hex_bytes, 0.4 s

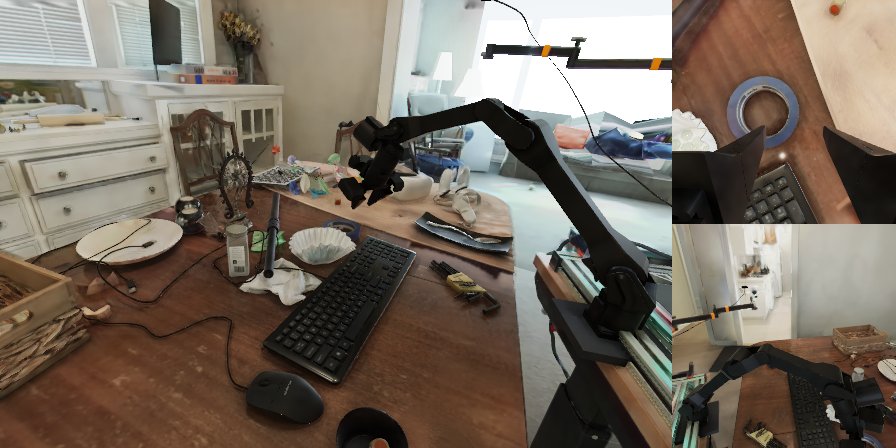R 92 318 837, -26 89 37, 81 0 58, 53. Camera 411, 3 42 91, 100 -6 0

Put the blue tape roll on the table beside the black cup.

82A83284F8087F77EF5C7
